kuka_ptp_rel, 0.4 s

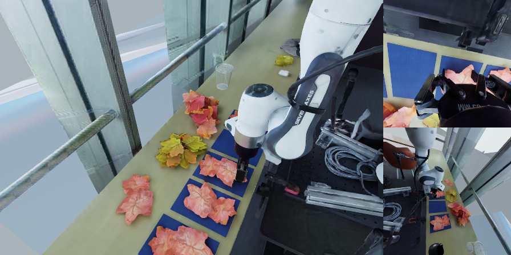R joints 14 34 2 -140 2 174 2, 432 134 18, -2 3 -100, -21 98 4, 75. Camera 345 637 682, 37 -64 -68, -87 -50 0

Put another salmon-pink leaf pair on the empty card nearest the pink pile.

PTP_REL {A1 0.29, A2 0.75, A3 -0.22, A4 0.22, A5 0.09, A6 0.64, A7 0.23}
GRIP(89.8)
